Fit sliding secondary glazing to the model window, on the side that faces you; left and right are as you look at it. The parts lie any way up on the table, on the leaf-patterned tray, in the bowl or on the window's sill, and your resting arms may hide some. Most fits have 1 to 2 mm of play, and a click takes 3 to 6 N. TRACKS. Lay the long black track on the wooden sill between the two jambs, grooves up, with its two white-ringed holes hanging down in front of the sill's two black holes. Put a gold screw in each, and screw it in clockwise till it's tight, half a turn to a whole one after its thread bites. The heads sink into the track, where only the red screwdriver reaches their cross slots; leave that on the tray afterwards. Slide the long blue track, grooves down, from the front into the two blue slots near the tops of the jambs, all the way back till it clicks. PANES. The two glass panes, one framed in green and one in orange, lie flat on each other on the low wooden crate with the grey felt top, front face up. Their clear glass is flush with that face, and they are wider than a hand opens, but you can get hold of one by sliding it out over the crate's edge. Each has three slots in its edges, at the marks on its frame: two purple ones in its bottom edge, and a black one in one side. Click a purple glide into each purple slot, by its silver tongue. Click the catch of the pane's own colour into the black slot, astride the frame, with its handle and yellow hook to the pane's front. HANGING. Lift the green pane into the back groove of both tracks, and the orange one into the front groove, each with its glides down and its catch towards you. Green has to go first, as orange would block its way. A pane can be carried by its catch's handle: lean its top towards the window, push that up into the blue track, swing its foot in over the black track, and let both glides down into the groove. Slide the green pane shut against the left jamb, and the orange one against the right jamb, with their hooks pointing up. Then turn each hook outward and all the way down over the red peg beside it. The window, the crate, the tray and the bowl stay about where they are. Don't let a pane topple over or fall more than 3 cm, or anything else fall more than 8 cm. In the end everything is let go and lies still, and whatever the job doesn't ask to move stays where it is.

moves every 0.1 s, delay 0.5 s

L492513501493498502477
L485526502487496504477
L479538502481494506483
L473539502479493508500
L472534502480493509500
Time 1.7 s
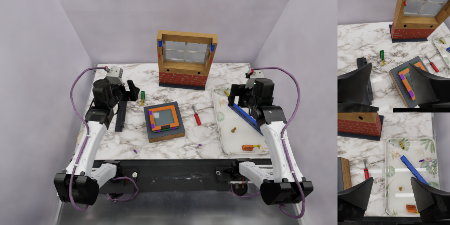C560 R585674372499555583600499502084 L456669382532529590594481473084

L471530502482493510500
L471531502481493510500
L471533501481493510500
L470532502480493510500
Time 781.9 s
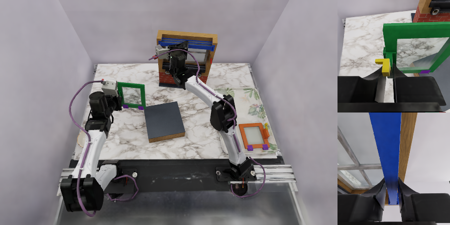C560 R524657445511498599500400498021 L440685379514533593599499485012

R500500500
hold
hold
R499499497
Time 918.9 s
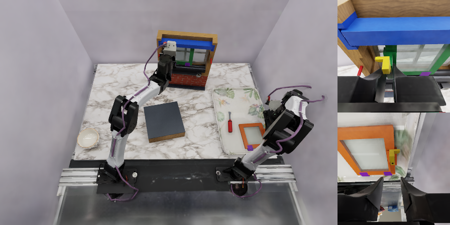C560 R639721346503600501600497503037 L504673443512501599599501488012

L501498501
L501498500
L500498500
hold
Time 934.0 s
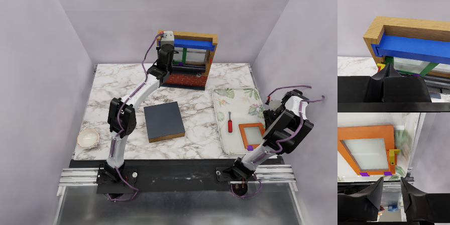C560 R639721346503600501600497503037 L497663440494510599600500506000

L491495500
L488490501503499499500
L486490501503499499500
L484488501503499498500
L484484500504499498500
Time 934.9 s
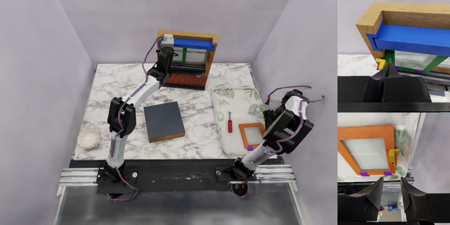C560 R639721346503600501600497503037 L496669440494514599600502506000

L479477499505497498500
L478479499505496498500
L478479499505496498500
L477481499505495499500
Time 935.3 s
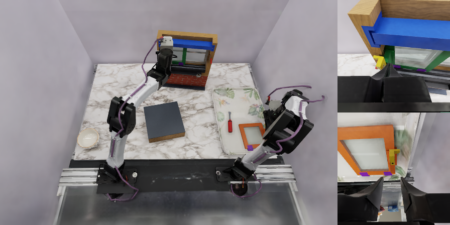C560 R639721346503600501600497503037 L496672441496515599600502503000

L477480499505495499500
L477478499505495499500
L477475500505495499500
L477473500505494499500
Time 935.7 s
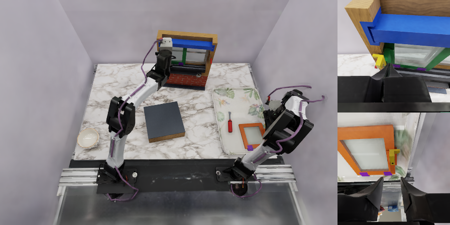C560 R639721346503600501600497503037 L496674441498514599600501502000

L477473499504494499500
L477473499504494499500
L478472499504495499500
L478473499504495499500
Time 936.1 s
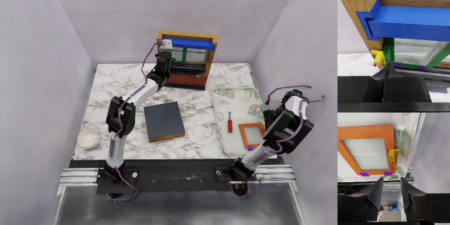C560 R639721346503600501600497503037 L496676441499514599600501501000

L479476500504494499500
L480482501504494500500
L500500500500500500500
L500500500
hold
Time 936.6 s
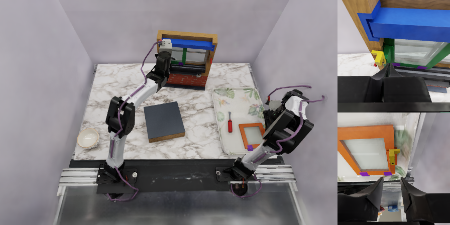C560 R639721346503600501600497503037 L495674440500514599600500500000

hold
L506498498501498500500
L513496497501496501500
L516491496502495501500
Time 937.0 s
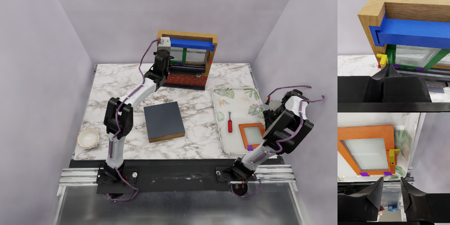C560 R639721346503600501600497503037 L495671439500512599600499500000

L518487496502494501500
L518487497501497501500
L519493498
L518503499496502503500
L519509500495504504500
L521516500494505504500
L523520501494506504500
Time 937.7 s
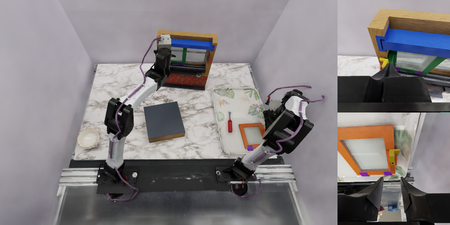C560 R639721346503600501600497503037 L494664439493508599600498507000

L523521501495506504500
L524521502495507503500
L524521502496507503500
L524521502496507503500
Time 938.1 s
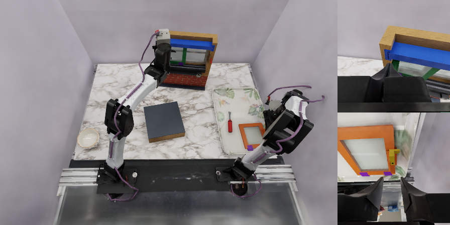C560 R639721346503600501600497503037 L492657438489505599599496512000

L523519502496506503500
L519516501497505502500
L515509499498504501500
L511509498498504501500
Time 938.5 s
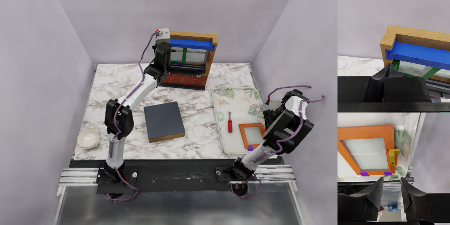C560 R639721346503600501600497503037 L492657438488507599599497512000

L505505499
hold
L497500500
L497500500
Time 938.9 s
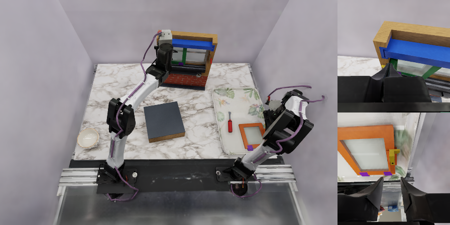C560 R639721346503600501600497503037 L494661439490508599600499510000

L497500500
L498500499
L498499499
L499498499
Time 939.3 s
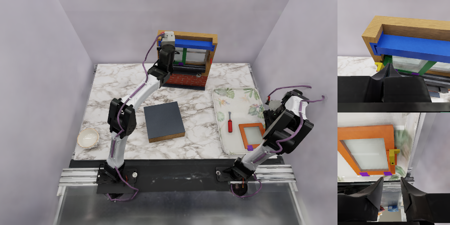C560 R639721346503600501600497503037 L497662439494510599600500506000

L499495500
L499494500
L499494500
L500495499
L500495499
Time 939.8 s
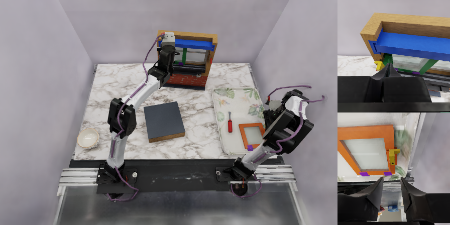C560 R639721346503600501600497503037 L497664439494511599600501506000

L500496499
L499496499
L499497499
L499497499
L496497500
L494497500
